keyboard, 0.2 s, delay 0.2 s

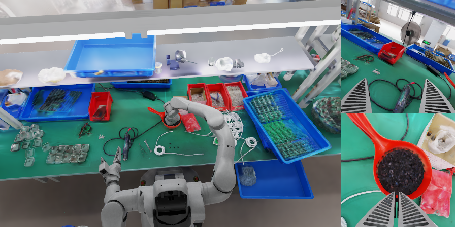R -4 1284 747, 3 97 26, 88 -15 45, 5. L -405 1176 462, -30 36 89, 86 -30 41, 119. Camera 1407, -1 84 55, 100 2 0

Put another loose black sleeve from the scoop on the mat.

R> d2 f10 s26 k2 j1 x4
